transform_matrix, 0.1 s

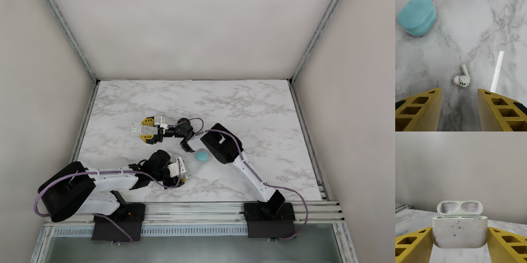R 328 231 131, -7 98 20, 99 4 15, 59. L 152 57 30, 20 -65 -73, -96 -30 0, 40. Camera -167 -6 951, 51 -1 -86, -1 -100 1
right matrix: -0.134 0.989 -0.068 0.328 -0.209 0.039 0.977 0.231 0.969 0.145 0.202 0.131; gripper: 0.059
left matrix: 0.219 -0.955 0.200 0.152 -0.701 -0.297 -0.649 0.057 0.679 0.002 -0.734 0.030; gripper: 0.040

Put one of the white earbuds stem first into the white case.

right matrix: -0.137 0.988 -0.071 0.327 -0.217 0.040 0.975 0.231 0.966 0.149 0.209 0.135; gripper: 0.054
left matrix: 0.184 -0.965 0.187 0.152 -0.684 -0.263 -0.681 0.043 0.706 -0.002 -0.708 0.027; gripper: 0.041
